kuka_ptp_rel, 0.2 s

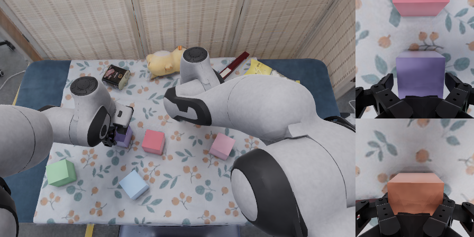R joints 8 38 9 -105 -9 142 122, 618 -64 43, 0 0 -100, -59 81 0, 65. L joints 7 18 -9 -136 7 154 50, 507 222 63, 0 0 -100, -98 22 0, 85. Camera 195 -26 871, 41 2 -91, 0 -100 -2

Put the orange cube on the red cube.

R: PTP_REL {A1 -0.14, A2 -2.35, A3 0.38, A4 -0.65, A5 0.39, A6 -1.58, A7 -0.25}
R: GRIP(24.4)
L: PTP_REL {A1 5.50, A2 -5.70, A3 -2.47, A4 -1.09, A5 -6.89, A6 -5.60, A7 13.84}
